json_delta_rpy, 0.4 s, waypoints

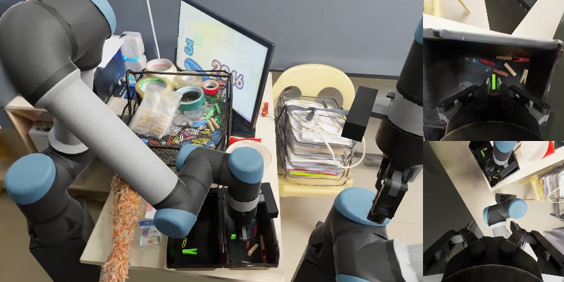R -128 -327 409, 0 -8 -100, 91 -41 3, 85. L 9 -129 32, 1 -2 -100, -98 -21 0, 19. Camera -448 -87 794, 73 6 -68, 10 -99 2

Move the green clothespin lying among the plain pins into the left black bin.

{"right": {"position": {"x": 0.0, "y": -0.1, "z": 0.0}, "rotation": {"roll": 0.2, "pitch": 0.4, "yaw": 0.3}}, "left": {"position": {"x": -0.1, "y": 0.2, "z": -2.4}, "rotation": {"roll": 0.1, "pitch": -0.1, "yaw": -0.1}, "grip": 0.21}}
